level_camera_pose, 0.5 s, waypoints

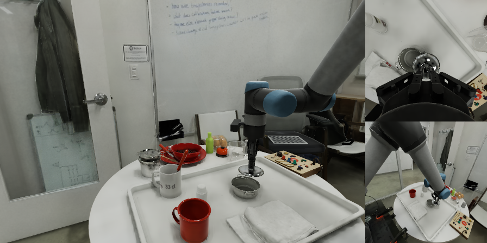R 253 350 686, 0 100 -1, 39 1 92, 15. Camera 452, -1 25 97, 100 3 0
R563587421500600499539501592015

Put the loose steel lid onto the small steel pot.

R562587419500600500539500592000
